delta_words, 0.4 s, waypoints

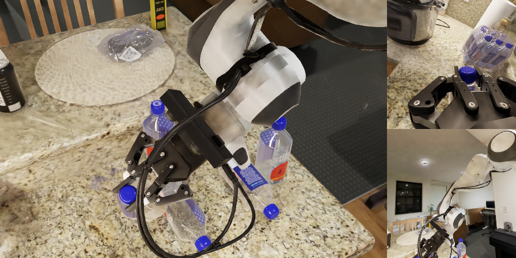R -108 534 423, -77 48 -41, -60 -36 71, 32. Camera 741, 0 67 74, 100 0 0

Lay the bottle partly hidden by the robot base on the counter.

R right 58 down 7 away 18 tipaway 26 ccw 18 tipright 11 close 32
